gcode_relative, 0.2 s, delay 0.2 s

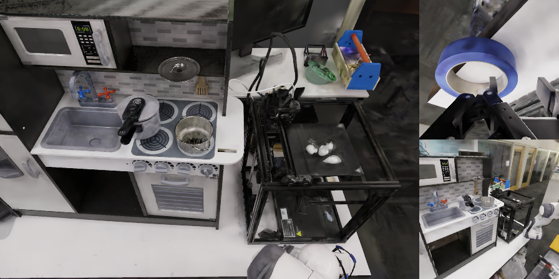R 485 -498 46, 32 -37 -87, 76 65 0, 50. Camera 94 -45 1249, 64 1 -77, 3 -100 1

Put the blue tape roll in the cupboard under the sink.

G91 G1 X1.7 Y-1.7 Z-4.7 A0.0 B0.0 C0.0 S49.6
